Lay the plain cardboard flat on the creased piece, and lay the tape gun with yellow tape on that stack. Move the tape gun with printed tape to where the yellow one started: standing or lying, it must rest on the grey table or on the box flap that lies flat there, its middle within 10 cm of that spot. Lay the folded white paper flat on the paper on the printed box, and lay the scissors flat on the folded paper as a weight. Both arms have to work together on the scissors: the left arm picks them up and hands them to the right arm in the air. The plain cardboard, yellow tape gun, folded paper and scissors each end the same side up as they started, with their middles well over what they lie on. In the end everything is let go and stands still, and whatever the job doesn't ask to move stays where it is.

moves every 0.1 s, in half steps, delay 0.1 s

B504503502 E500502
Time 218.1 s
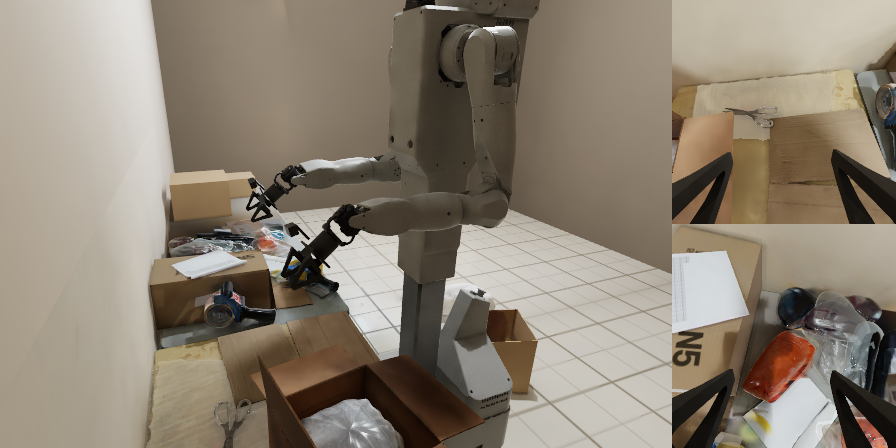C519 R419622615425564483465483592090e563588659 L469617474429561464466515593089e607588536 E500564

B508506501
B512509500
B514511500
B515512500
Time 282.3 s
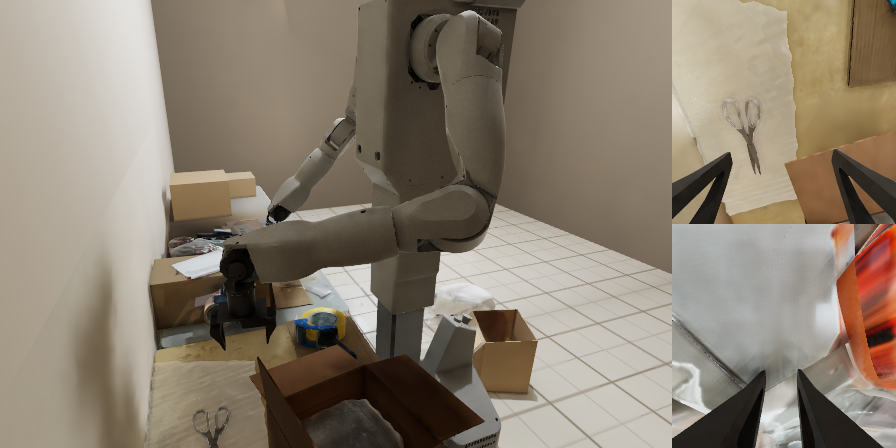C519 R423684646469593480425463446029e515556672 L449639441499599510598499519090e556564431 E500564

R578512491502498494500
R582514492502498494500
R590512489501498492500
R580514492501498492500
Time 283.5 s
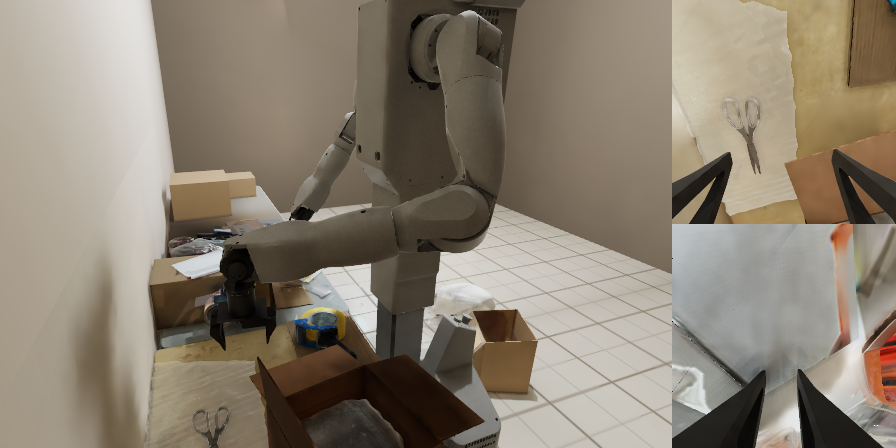C519 R447684640468592480425462446029e528550680 L449639441499599510598499519090e556564431 E500564

R551514500502500490500
R551514500501498492500
R552514498501498492500
R549514499501498492500
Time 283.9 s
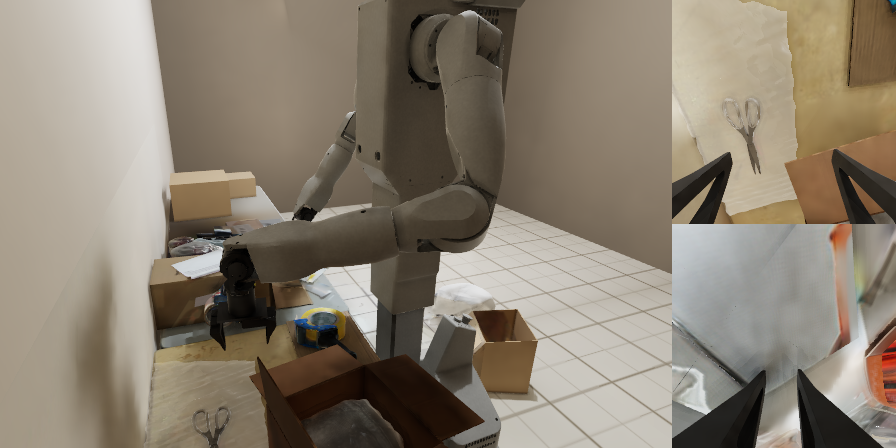C519 R450684639468592480425462446029e529549681 L449639441499599510598499519090e556564431 E500564

R542514501502498490500
R538514502502498490500
R535514503503500493500
R535514503503500493500
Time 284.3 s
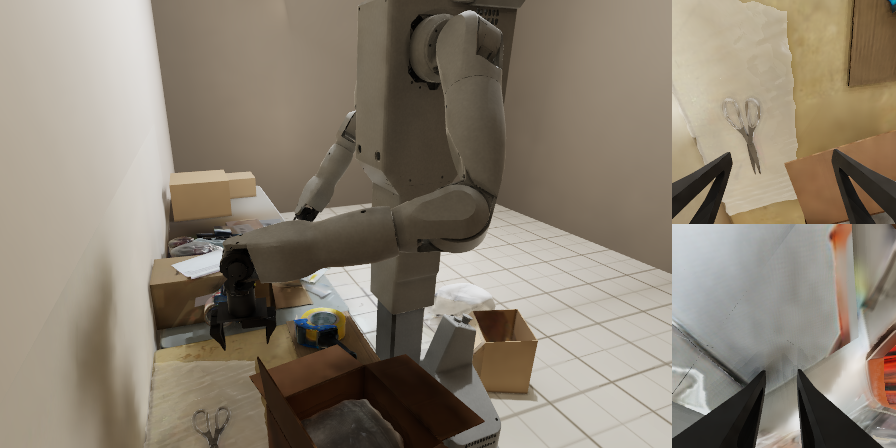C519 R451684639468592480425462446029e530549681 L449639441499599510598499519090e556564431 E500564

R535514503501498492500
R532514501501498492500
R531512503501498492500
R529512502501500492500
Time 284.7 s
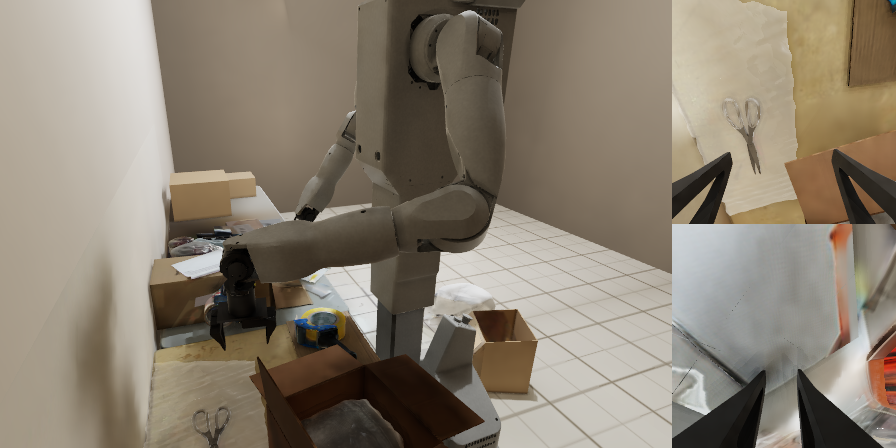C519 R452684639468592480425462446029e530549681 L449639441499599510598499519090e556564431 E500564

R531512503501500492500
R516510502503500493500
R502506501503500493500
R506482502500500494500
R510458502
R540458502496500505500
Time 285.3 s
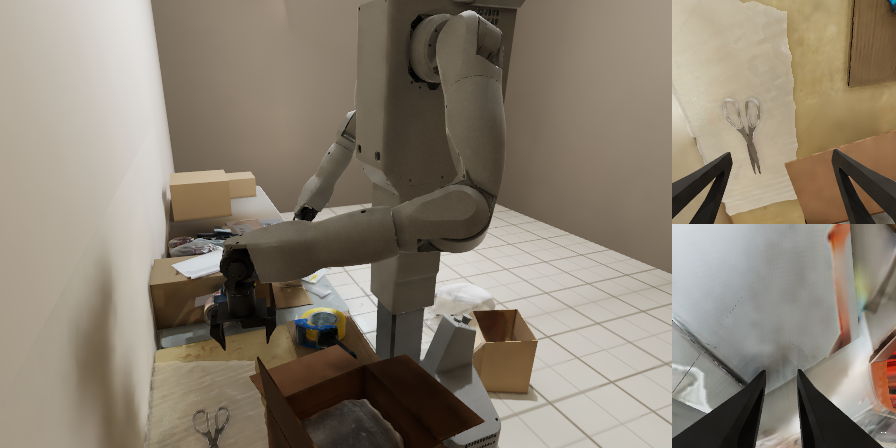C519 R454683638472594479424465446029e530548682 L449639441499599510598499519090e556564431 E500564

R553468512494502515500
R556482510493502512500
R572492508495502509500
R568488502491504514500
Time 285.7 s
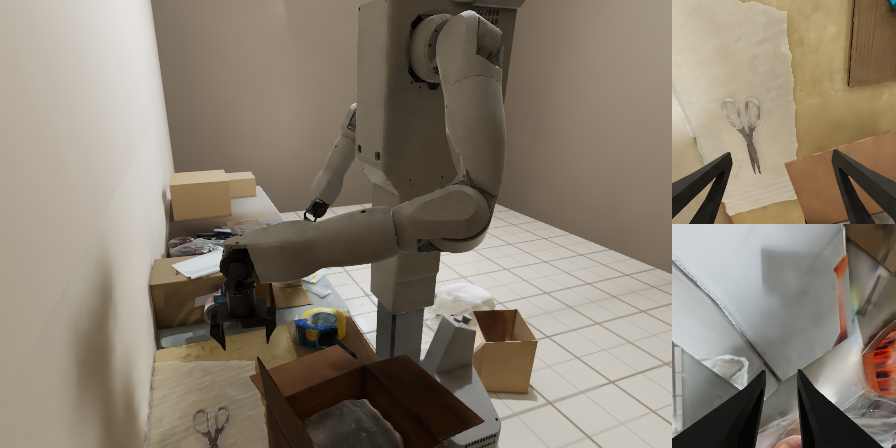C519 R463678640465591476426458448029e535540688 L449639441499599510598499519090e556564431 E500564

R572488502490504515500
R549494506495502507500
R551494502495502509500e514482509
R549486499490504515500e515480510
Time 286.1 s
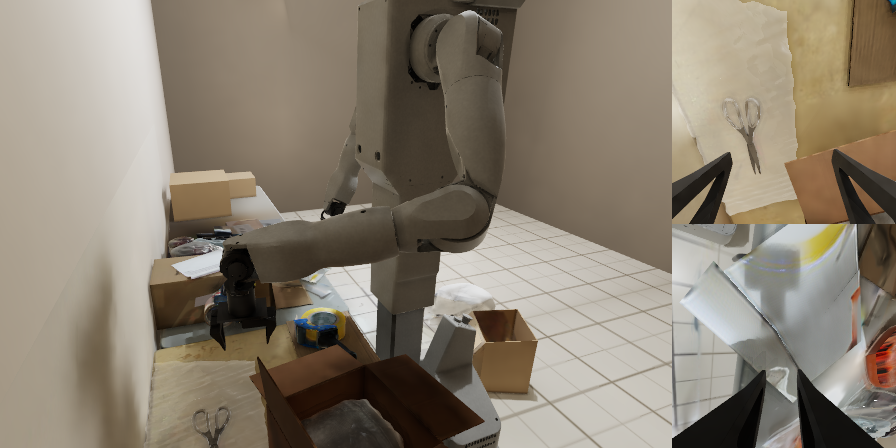C519 R477677640458587472428450452029e542535690 L449639441499599510598499519090e556564431 E500564

R557482502489504517500
R548494509497502507500
R550502508495502509500
R545500504490504515500e513498499
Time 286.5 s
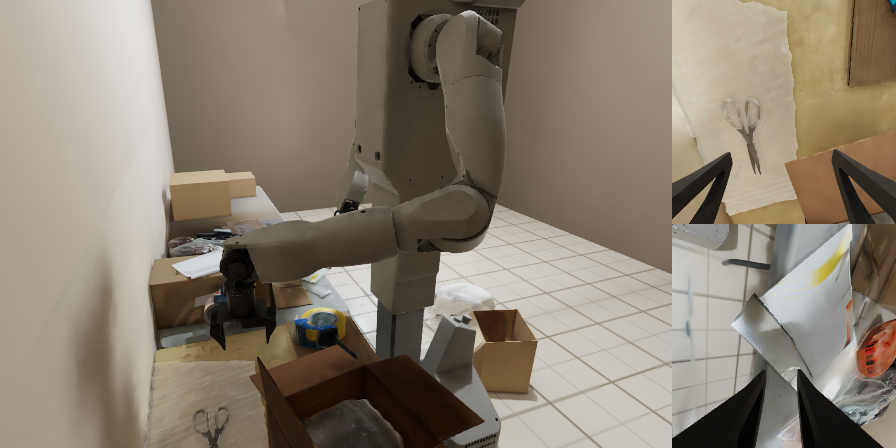C519 R487675640451581468432441456029e547532691 L449639441499599510598499519090e556564431 E500564

R548500508492504516500e509500499
R545506511496502509500
R509498510496502511500
R503498508496502509500
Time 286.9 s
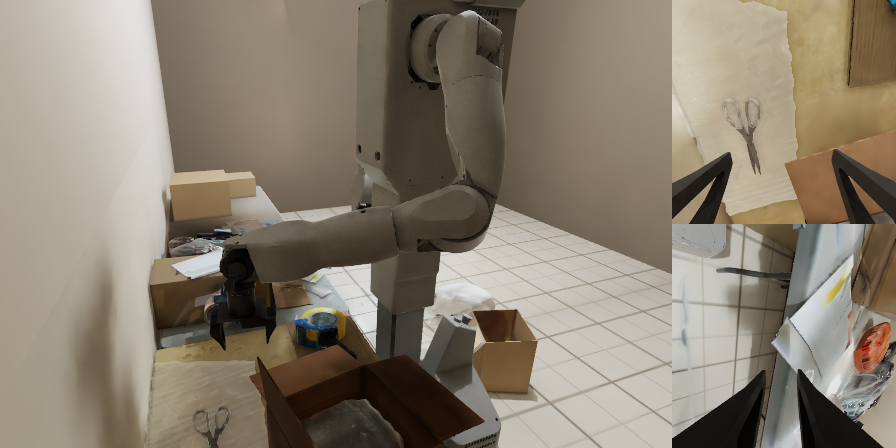C519 R499676641444575464436434461029e550533691 L449639441499599510598499519090e556564431 E500564

R507500505496502509500e485506499
R512502502496502509500e481506499
R504504506498502506500
R480496507498502510500
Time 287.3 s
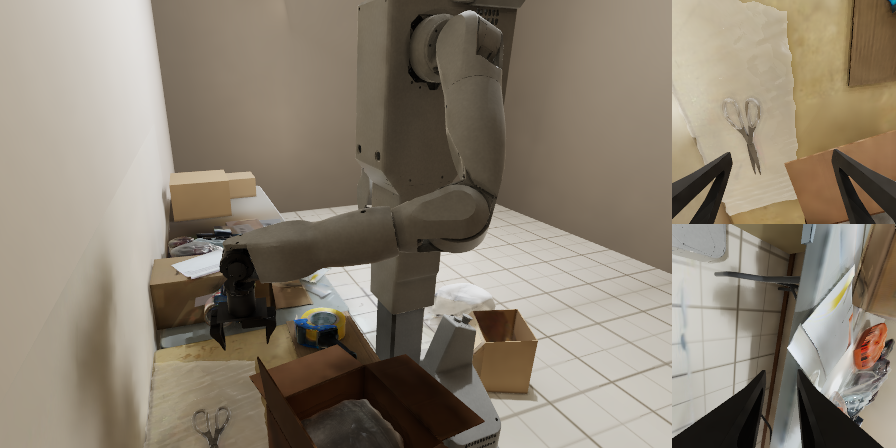C519 R505677641442572463438431463029e550534690 L449639441499599510598499519090e556564431 E500564

R484498503498502510500
R497500503497502507500e486508497
R504502500495502507500e484508498
R491498501
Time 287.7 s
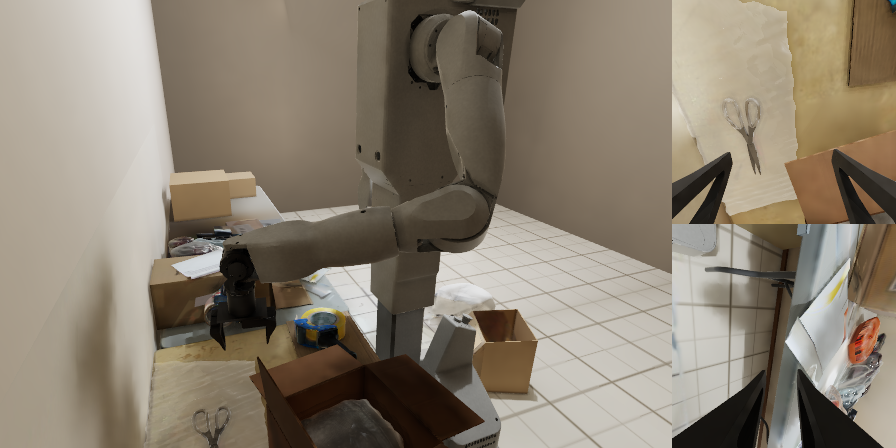C519 R506677642439569462440428465029e550535690 L449639441499599510598499519090e556564431 E500564

R472494506502500507500
R473494505
R482494502
R485496501
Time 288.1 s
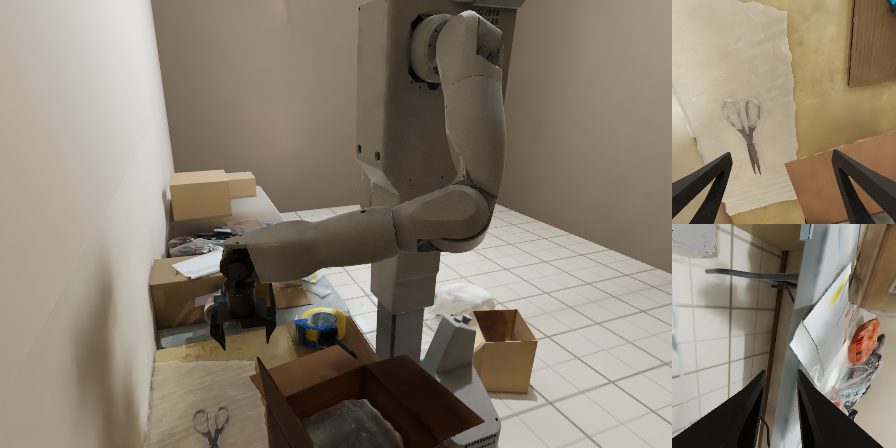C519 R506678642438568462441427465029e549536689 L449639441499599510598499519090e556564431 E500564

R485496501
R487496501
R491496501
R496498500
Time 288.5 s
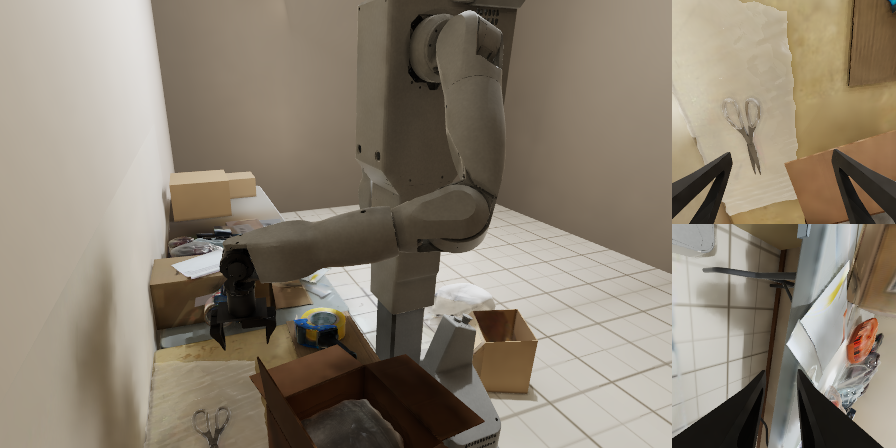C519 R505677642437568462442426465029e549536689 L449639441499599510598499519090e556564431 E500564

hold
hold
hold
R491510495495500507540
R484522492491500514540
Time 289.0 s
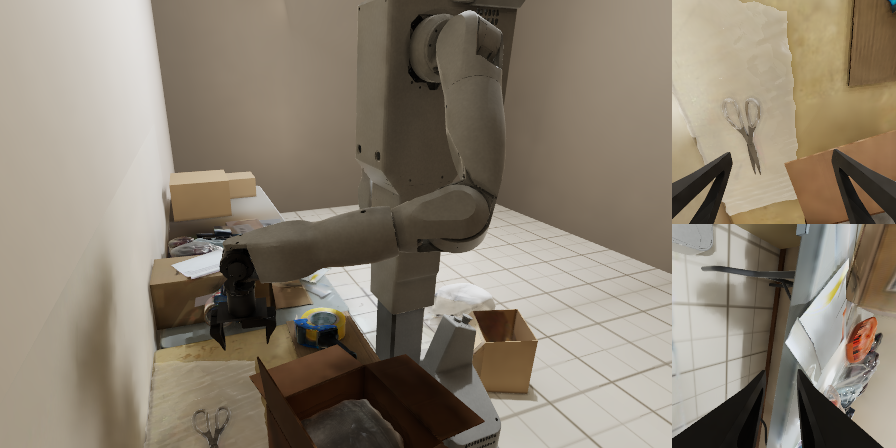C519 R504677642436567462443425465037e549537688 L449639441499599510598499519090e556564431 E500564

R476538489488502519532
R474546477484502524513
R468540473487502518500
R464530471491502514500
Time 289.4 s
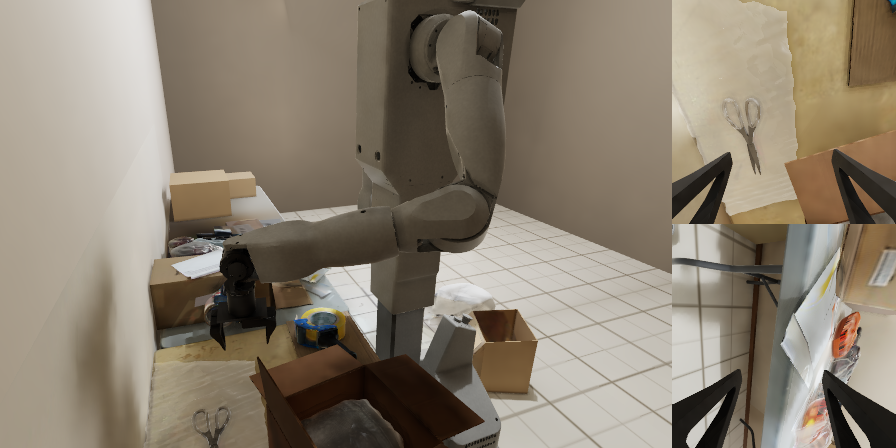C519 R498683642427553457455415472075e552547681 L449639441499599510598499519090e556564431 E500564

R476510478493500508500e518530468
R478504490e519516479
R485502490499502502500
R499506485
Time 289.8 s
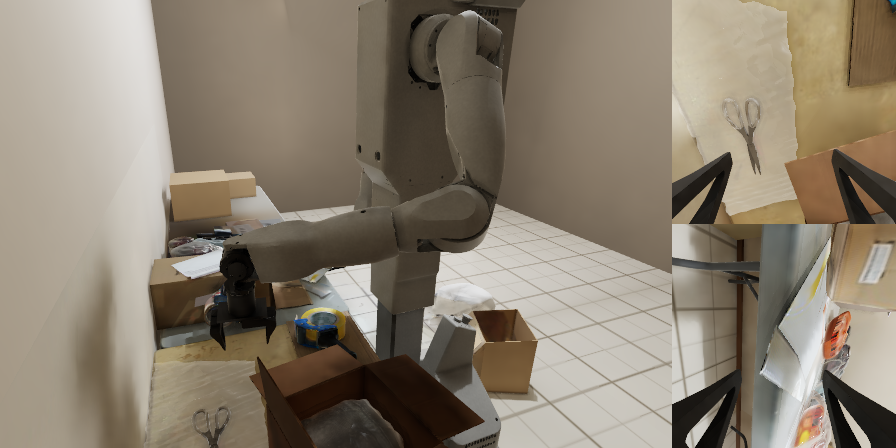C519 R489684637423545455461411476076e554554674 L449639441499599510598499519090e556564431 E500564

R499504487
R496502488
R491502490497500501500e518510486
R488500487e522512482
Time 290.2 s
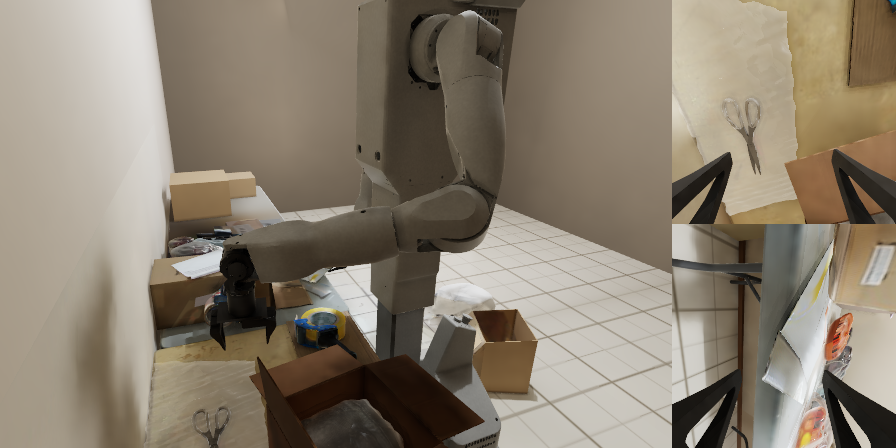C519 R489685636423546455461411476076e554555674 L449639441499599510598499519090e556564431 E500564

R496504488
R507508488
R502504490500498500500
R500502494
